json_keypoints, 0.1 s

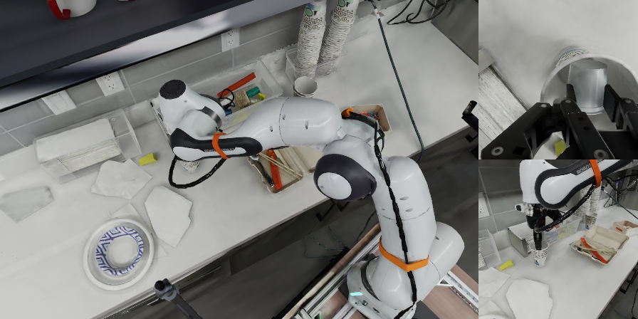R 697 196 97, 0 2 -100, -69 73 1, 33. Camera 173 421 1119, 34 -30 -89, -65 -76 1
{"arm": {"points": [697.0, 193.3, 217.2, 715.1, 176.2, 96.8, 678.7, 214.8, 97.6]}}

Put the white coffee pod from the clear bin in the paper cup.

{"arm": {"points": [699.4, 195.4, 210.9, 706.6, 188.5, 90.9, 693.0, 203.2, 90.9]}}
